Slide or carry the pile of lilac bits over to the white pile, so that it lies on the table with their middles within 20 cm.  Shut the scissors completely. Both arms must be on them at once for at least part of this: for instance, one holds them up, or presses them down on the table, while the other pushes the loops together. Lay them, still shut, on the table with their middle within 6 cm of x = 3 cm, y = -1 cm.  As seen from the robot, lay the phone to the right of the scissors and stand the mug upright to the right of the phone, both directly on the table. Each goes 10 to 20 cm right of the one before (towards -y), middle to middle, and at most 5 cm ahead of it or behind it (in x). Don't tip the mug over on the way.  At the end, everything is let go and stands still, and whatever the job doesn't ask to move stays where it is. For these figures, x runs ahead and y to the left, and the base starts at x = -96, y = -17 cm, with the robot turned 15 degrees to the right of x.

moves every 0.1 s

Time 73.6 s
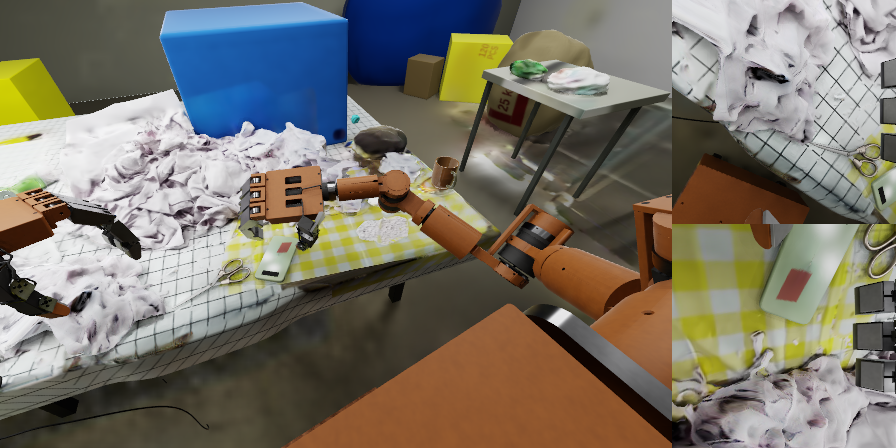C542 R468632385516594529567511426081e590618346 L383605327503594467476532591110e344594217 E471543

hold
hold
hold
R515488509499506500500
R530477518498512500500
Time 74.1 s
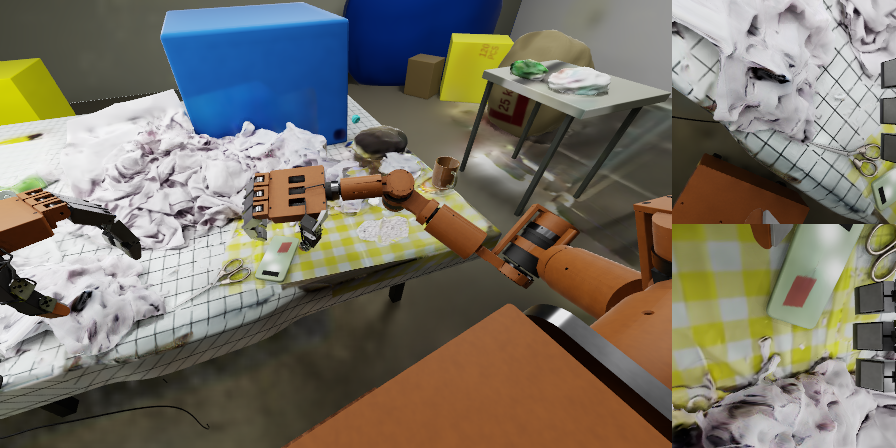C542 R471632385517595525565508424081e592618346 L383605327503594467476532591110e344594217 E471543

R537475524499515501505
R540477528499517500505
R540479527499517500500e528496496
R543483530500517500500e526498493
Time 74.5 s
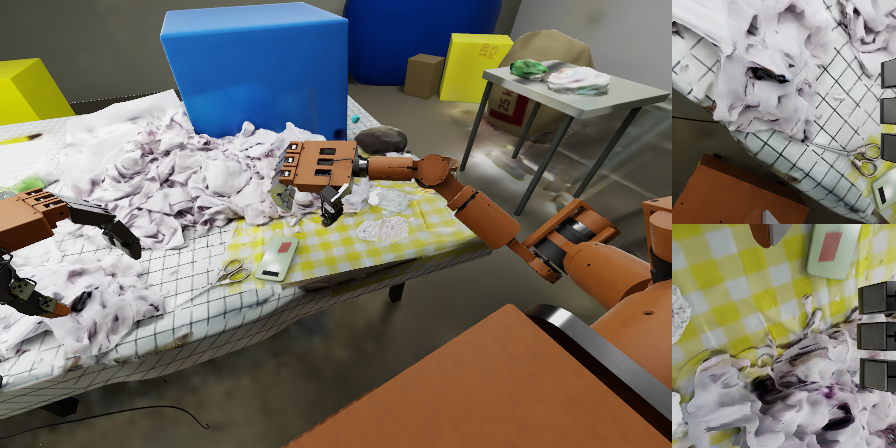C542 R487621396521596518544507411085e606615347 L383605327503594467476532591110e344594217 E471543

R543488528499517501500
R544491529499517501500
R544495529499517501506
R545499528499518500506
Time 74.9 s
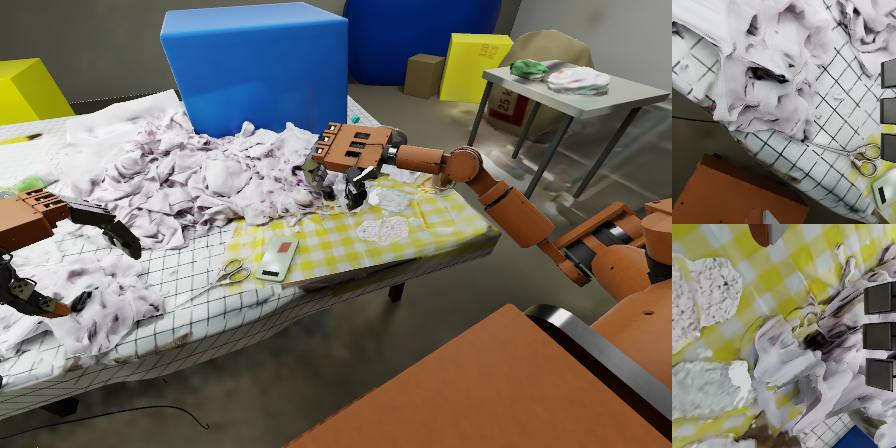C542 R508617409523597508517504402090e619613343 L383605327503594467476532591110e344594217 E471543

R545500528499518500500
R545500528499517501500
R544500528499517501500
R544501527499518501500
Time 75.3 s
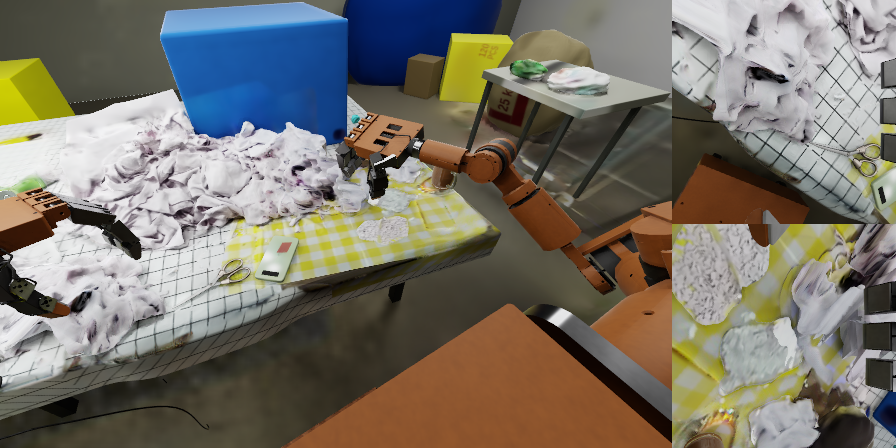C542 R526616421521598499491502400090e626612338 L383605327503594467476532591110e344594217 E471543

R544499527500518501500
R544501527499517501500
R545500528499517502500
R543500527499517502500
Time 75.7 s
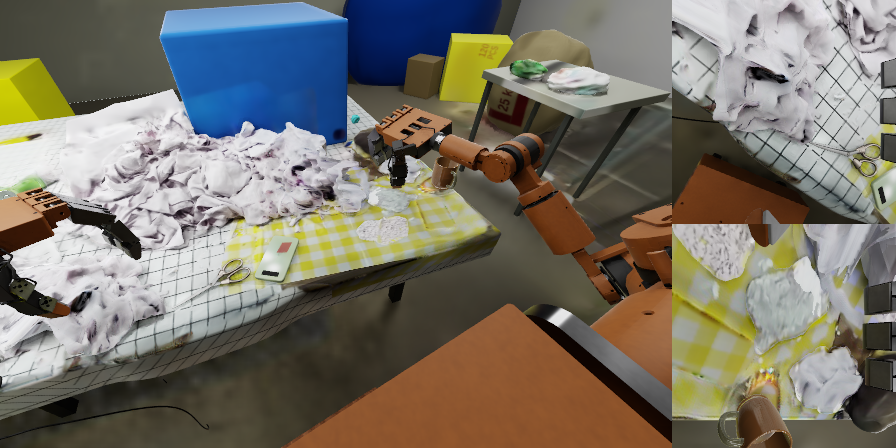C542 R545616432518598493465499406090e628614334 L383605327503594467476532591110e344594217 E471543

R544501527500518501500
R544501526500518501500e500501497
R543501526499517502500e500499500
R544501527499517502500
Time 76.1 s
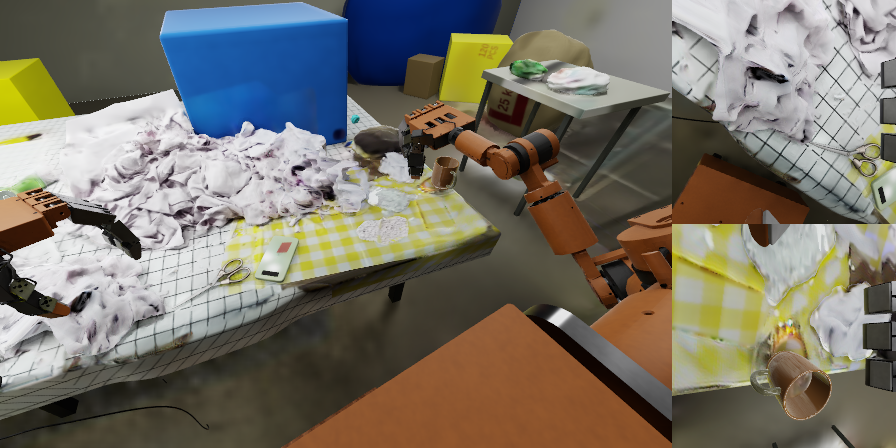C542 R564617443512599488442496419090e627615333 L383605327503594467476532591110e344594217 E471543

R543502526500517502500
R540502524500516502500
R538503523500515502500
R536503522500515502500
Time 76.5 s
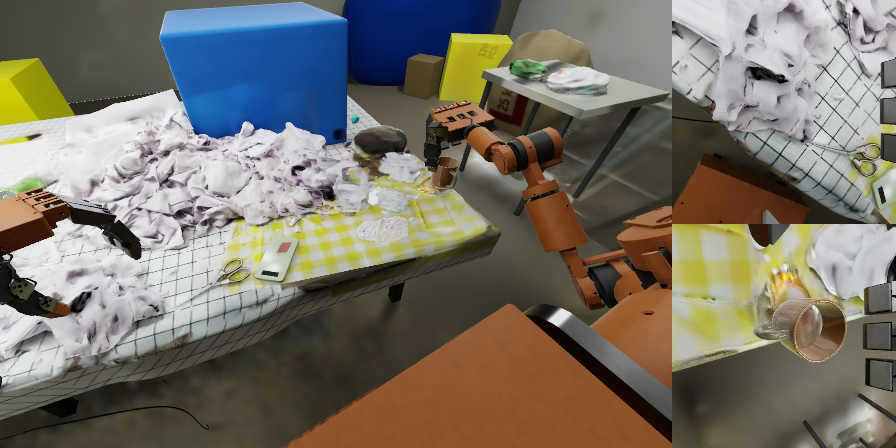C542 R581619453505599485425494435090e622618334 L383605327503594467476532591110e344594217 E471543

R532503520500514501500e493498507
R530503519500512501500e495497508
R518500511501507500500
R504499502
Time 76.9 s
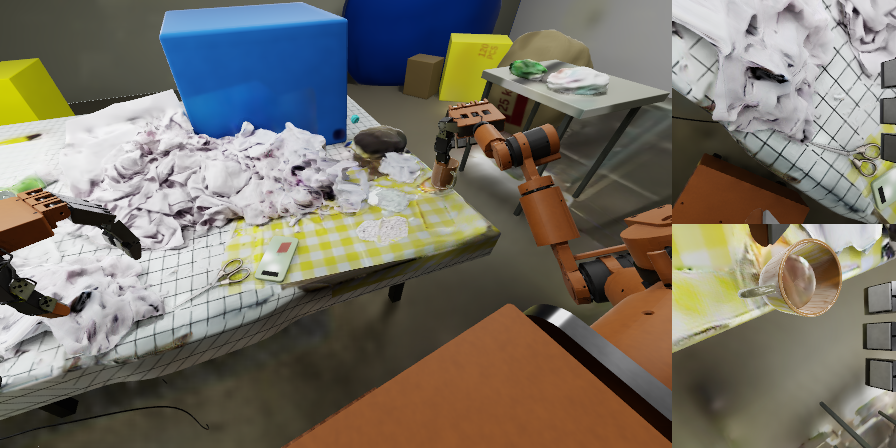C542 R592620459502599484416493446090e619618336 L383605327503594467476532591110e344594217 E471543

hold
hold
hold
R498509502
R496519503500499501500
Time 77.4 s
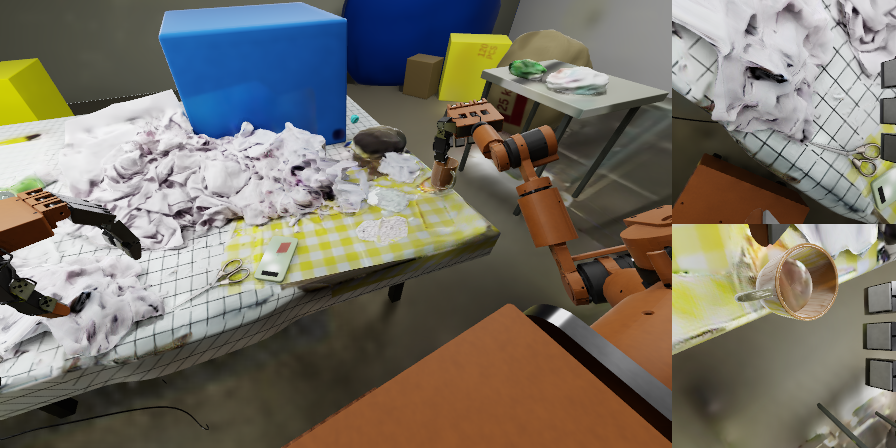C542 R590620460501599486416493446090e619618336 L383605327503594467476532591110e344594217 E471543

R497522502
R499524501
R499521500
R500519499
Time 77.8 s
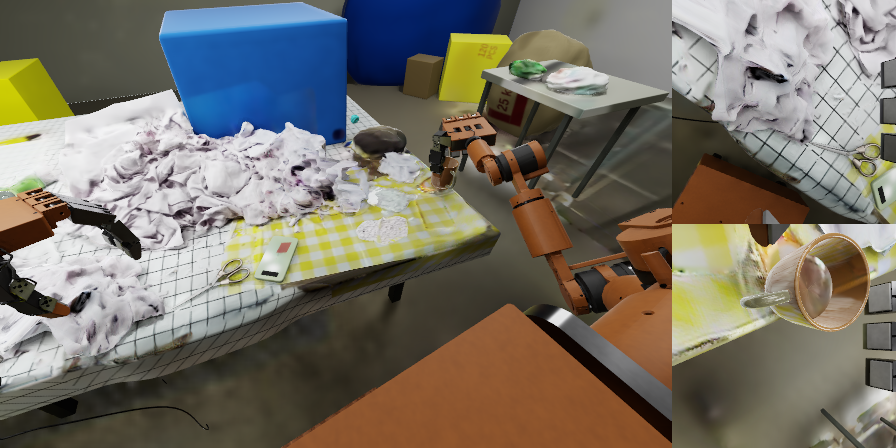C542 R589631460501599485417492445090e618621332 L383605327503594467476532591110e344594217 E471543

R500510500e503500498
R500502500e504497501
hold
hold
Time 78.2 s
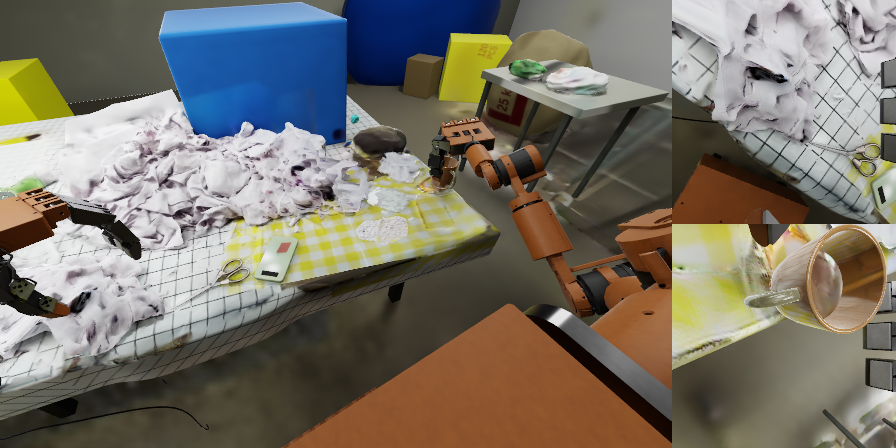C542 R589634460501599485417492445090e618621332 L383605327503594467476532591110e344594217 E471543

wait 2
R501500502499500500494
R502500503499500500494
R502499504500500500495
R502499504500500500493
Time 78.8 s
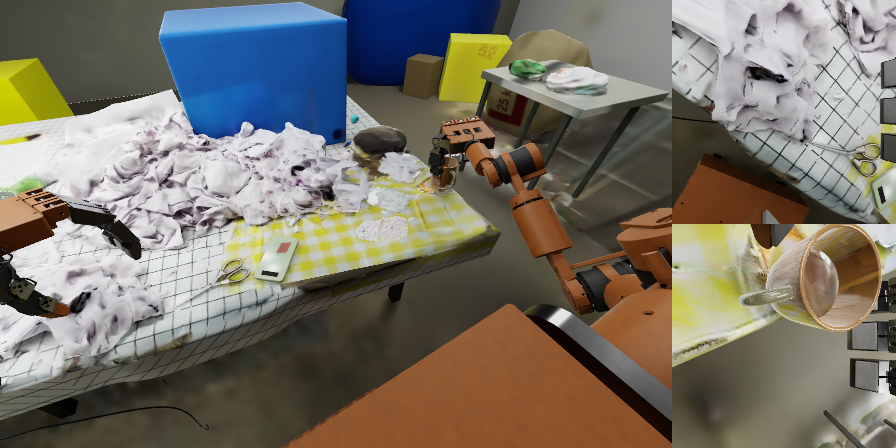C542 R590633462500599484417491445076e618620333 L383605327503594467476532591110e344594217 E471543

R502499503500500500495
R502499503500500500494
R501500502500500500491
R501500501500500500488
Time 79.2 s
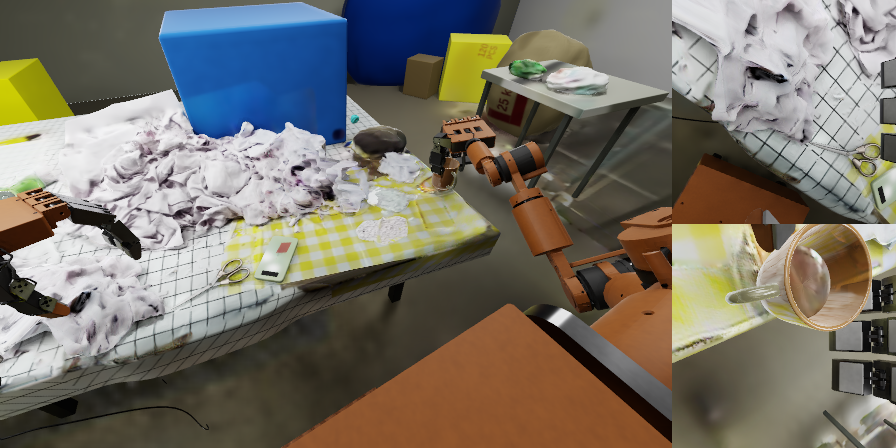C542 R590633463500599484417491446059e619620333 L383605327503594467476532591110e344594217 E471543

R501500500500500500491
R500499500500500500489
hold
hold
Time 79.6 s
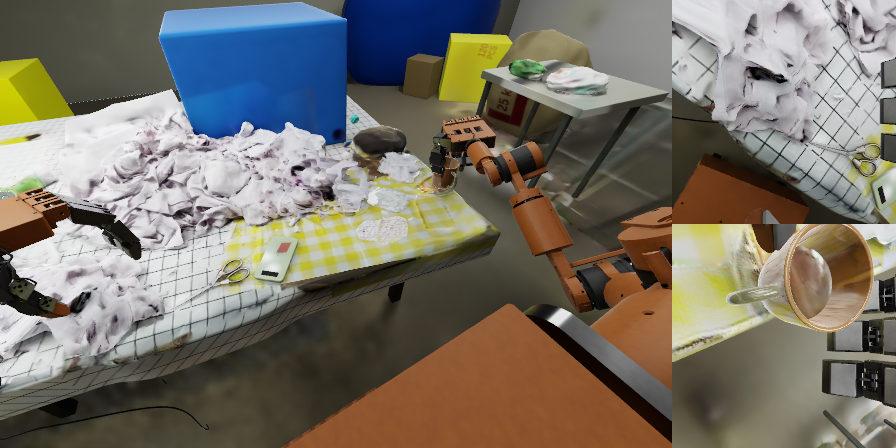C542 R591633463500599484417491446049e619620333 L383605327503594467476532591110e344594217 E471543

hold
hold
hold
R500497500
R500495500
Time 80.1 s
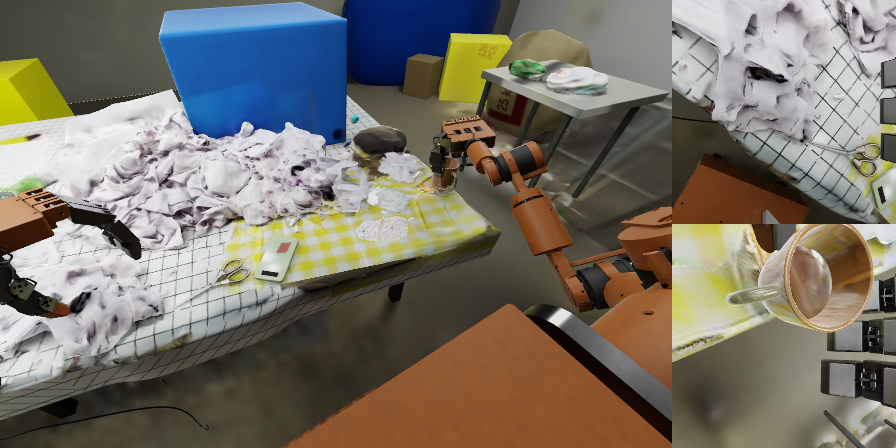C542 R591633462500599484417491446048e619620333 L383605327503594467476532591110e344594217 E471543

R500493500
R499492500
R500495501
R499498501
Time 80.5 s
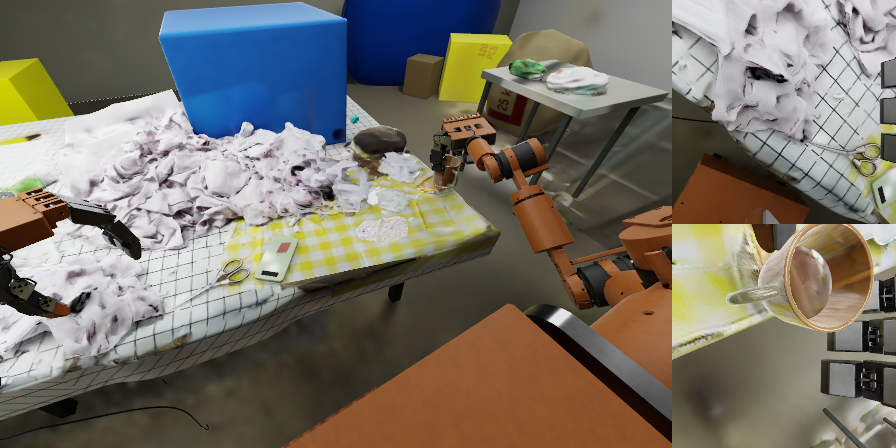C542 R591632462501599483417492445048e619619334 L383605327503594467476532591110e344594217 E471543

hold
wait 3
R487491489501496500500
R474482478501492500500
R469483475500491500500
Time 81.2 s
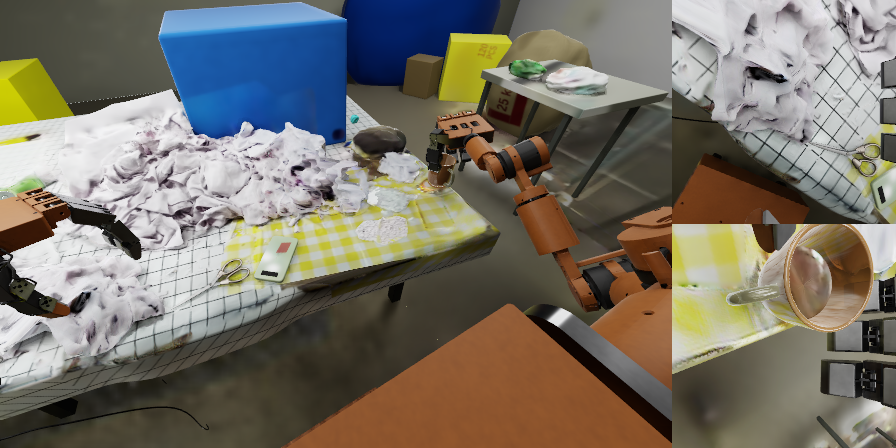C542 R585627458501599484420492441048e621619333 L383605327503594467476532591110e344594217 E471543

R469487474500491500500
R469492473500490500500e515495496
R468494473500490500500e515494496
R467497473499490499500
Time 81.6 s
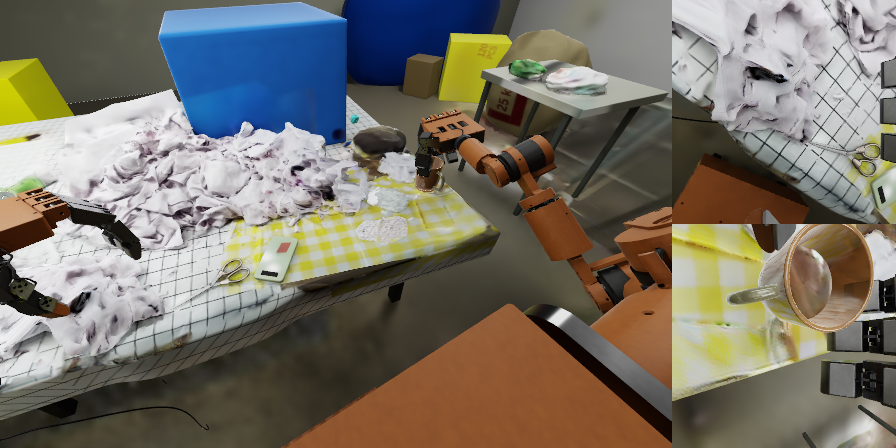C542 R569623445505599485431493428048e627617331 L383605327503594467476532591110e344594217 E471543

R466498473500490500500
R465499473500490500500
R465500474500490500500
R465500475500490500500
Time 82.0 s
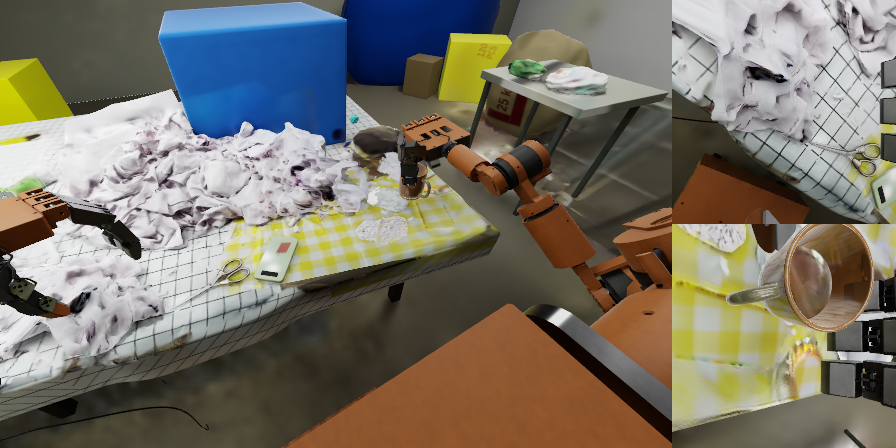C542 R557622436507599486441493420048e628618329 L383605327503594467476532591110e344594217 E471543

R465500475500490500500e503497502
R463499475500490500500e501497504
R464499476500490500500
R464499477500490500500
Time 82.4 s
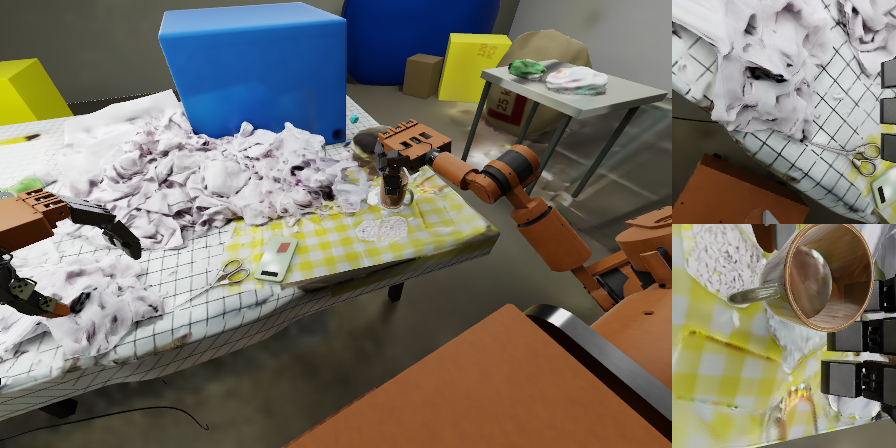C542 R541623425509599487453493412048e627617331 L383605327503594467476532591110e344594217 E471543

R463499476500490500500
R462499477500490500500
R461500478500490500500
R461500478500490501500
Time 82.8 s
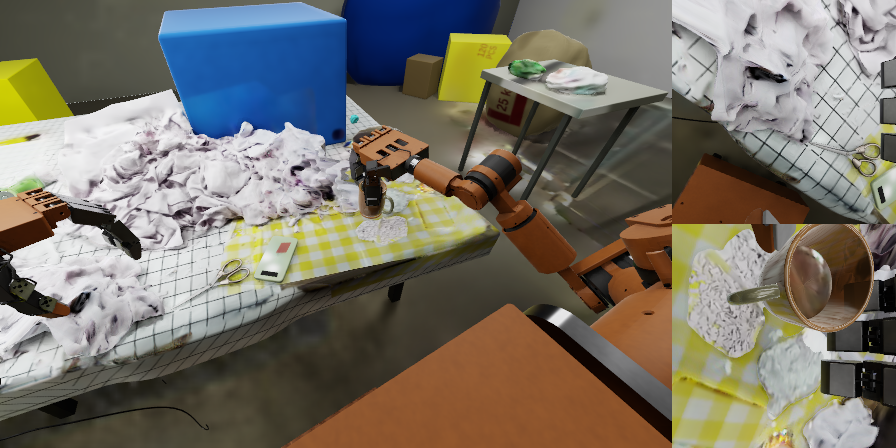C542 R523623414511599488469493405048e622619333 L383605327503594467476532591110e344594217 E471543

R461499478500490501500e490498510
R462500479500490500500e489497512
R463502481501490500500
R464505482500490500500
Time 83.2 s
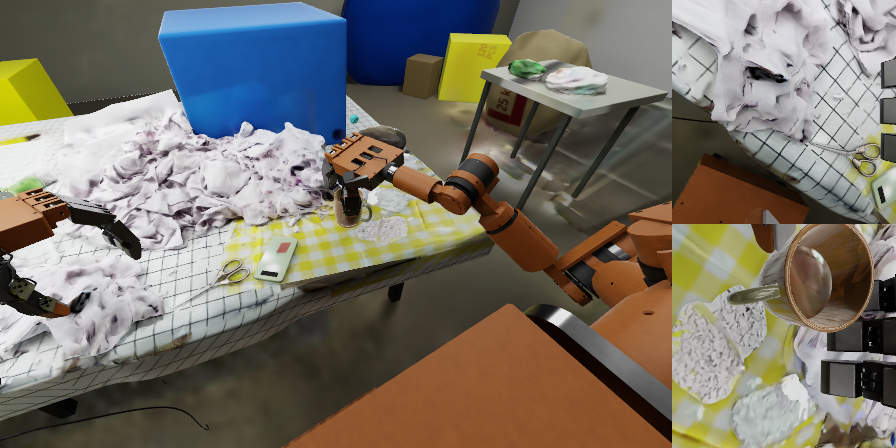C542 R506624405513599491484493402048e616619337 L383605327503594467476532591110e344594217 E471543

R466507482500491500500
R471509485500493501500
R475511487500494501500
R481511491500495500500
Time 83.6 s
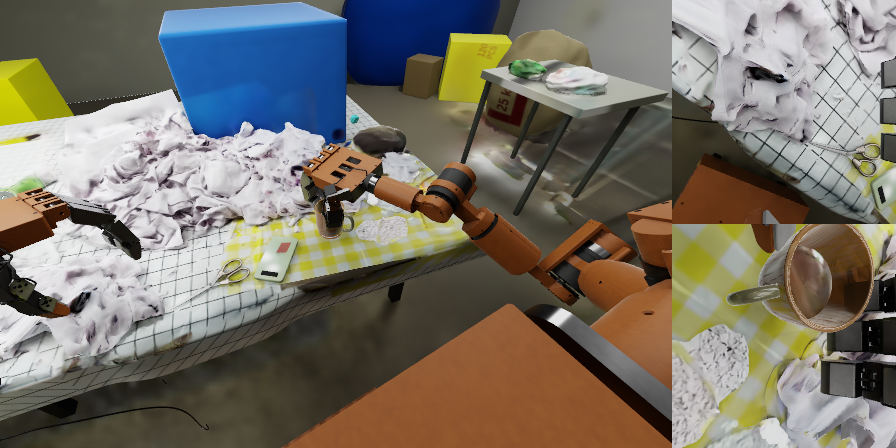C542 R495628399513599492494493400048e611621338 L383605327503594467476532591110e344594217 E471543

R486511493500496500500e497499503
R491510496
R495510498
R498508499
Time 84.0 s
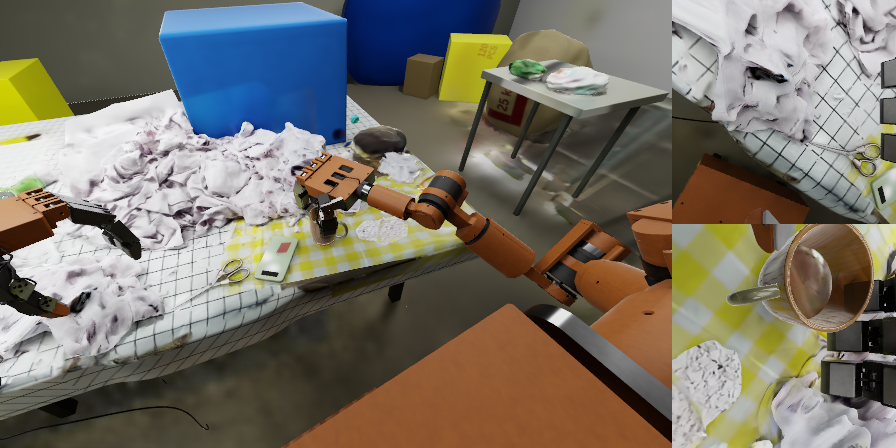C542 R491633397513599493497493400048e610621338 L383605327503594467476532591110e344594217 E471543

R500507499
R500503500
hold
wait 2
R500500500500499500520
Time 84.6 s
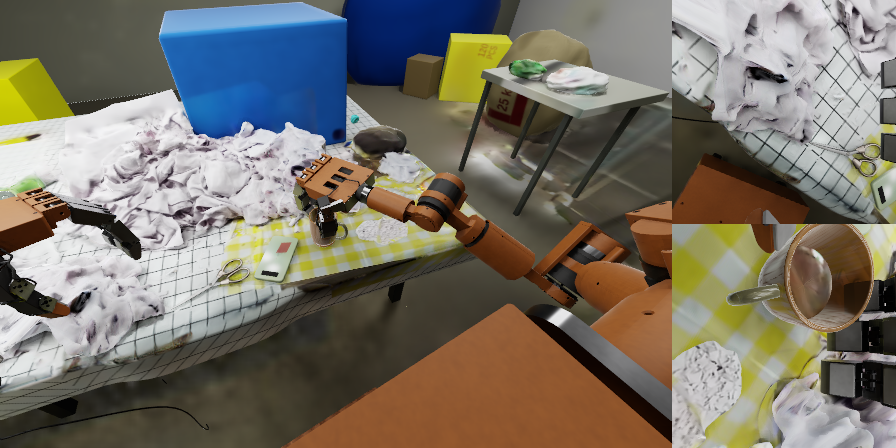C542 R491633397513599493497494400056e610622337 L383605327503594467476532591110e344594217 E471543

R500499499500499500520
R501499499500500500514
R502499499500500500509
R501495498500500500511
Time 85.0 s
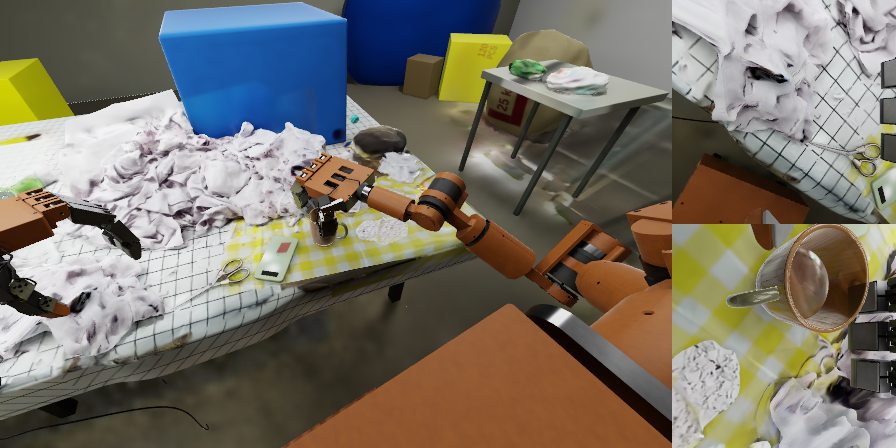C542 R491633397513599494497494400080e611621338 L383605327503594467476532591110e344594217 E471543

R501493498500500500511
R502489498500500500505
R502485498
R502479499
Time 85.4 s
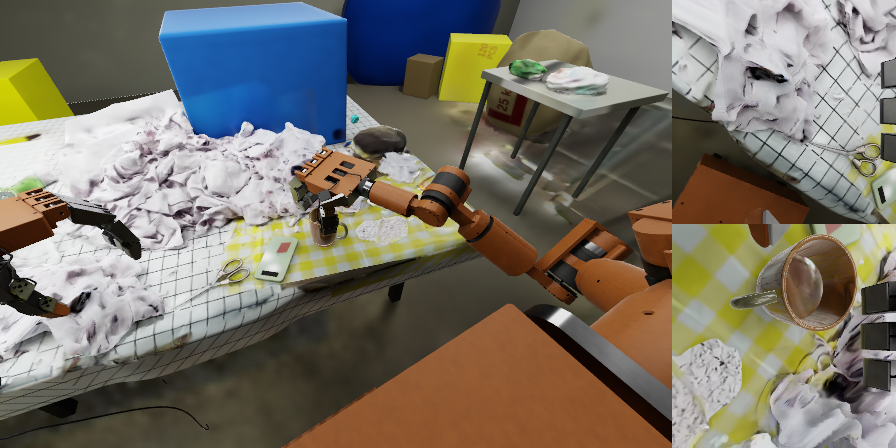C542 R492628396513599493497494400089e611620339 L383605327503594467476532591110e344594217 E471543

R502474498
R506471496
R509469494
R513468492
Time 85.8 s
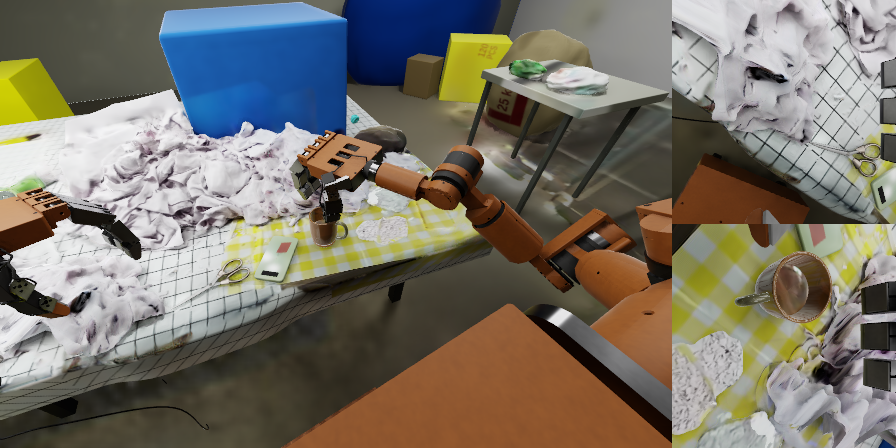C542 R495615394513599493497494400089e611616344 L383605327503594467476532591110e344594217 E471543

R517467491
R520466489e512481512
R521466487
R512479492
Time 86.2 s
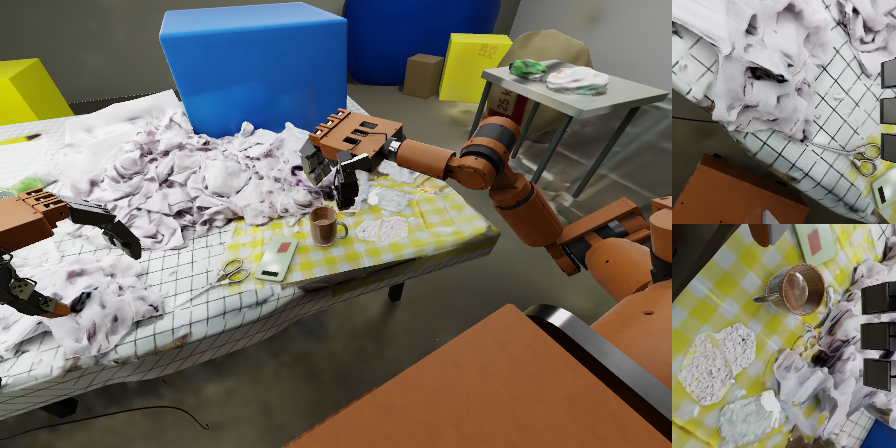C542 R502601390512599494497494400089e615610348 L383605327503594467476532591110e344594217 E471543

R503494498
hold
hold
hold
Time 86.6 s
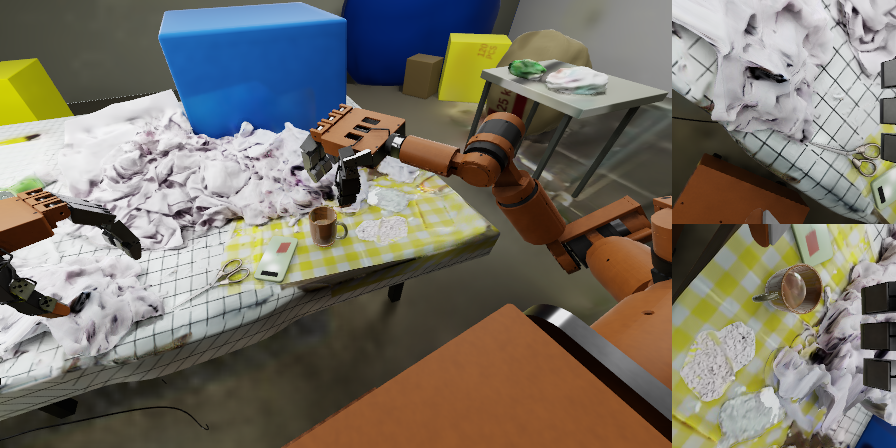C542 R502600390512599494497494400089e615609348 L383605327503594467476532591110e344594217 E471543

hold
hold
hold
hold
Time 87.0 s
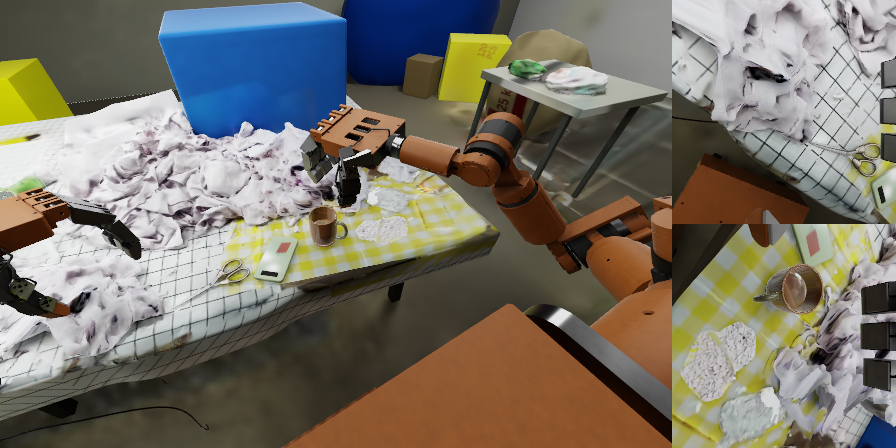C542 R503600390512599494497494400089e615609348 L383605327503594467476532591110e344594217 E471543

hold
hold
hold
hold
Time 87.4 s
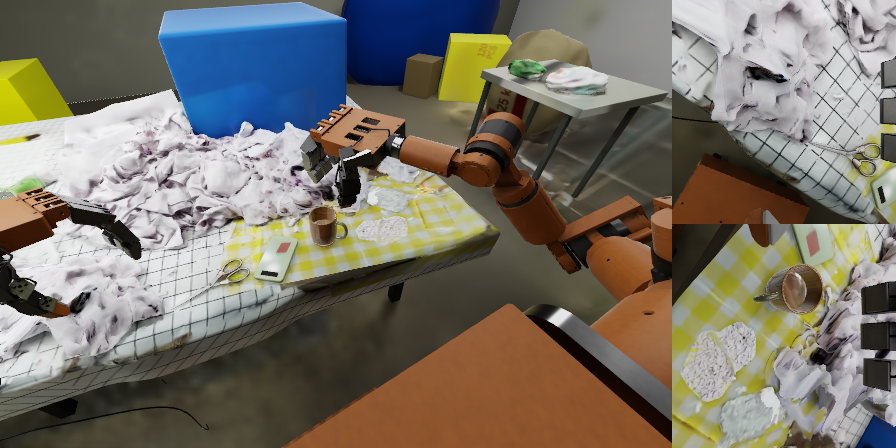C542 R503600390512599494497494400089e615609348 L383605327503594467476532591110e344594217 E471543

hold
hold
hold
hold
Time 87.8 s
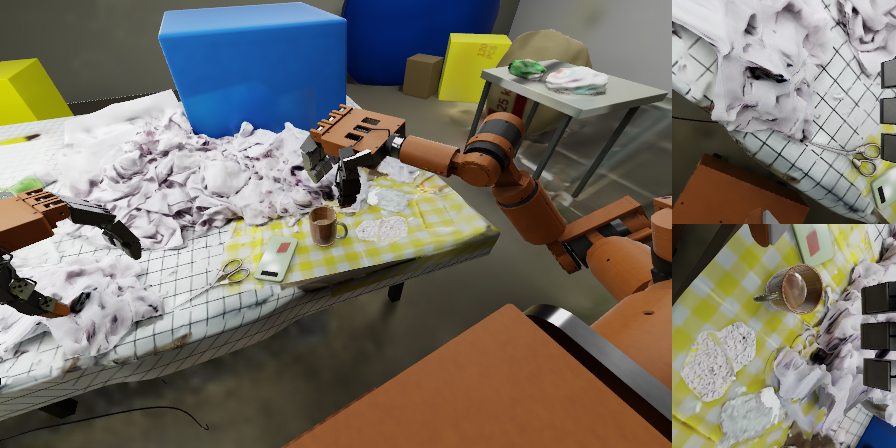C542 R503600390512599494497494400089e615609348 L383605327503594467476532591110e344594217 E471543

done
